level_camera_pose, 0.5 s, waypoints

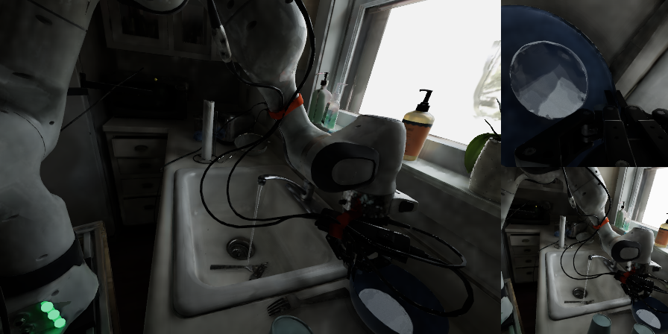R 274 390 325, 13 99 -11, -75 17 64, 5. Camera 441, 5 42 91, 99 -11 0
R569597331513599489425517564005

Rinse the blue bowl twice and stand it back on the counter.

R569597331513599489424517563045
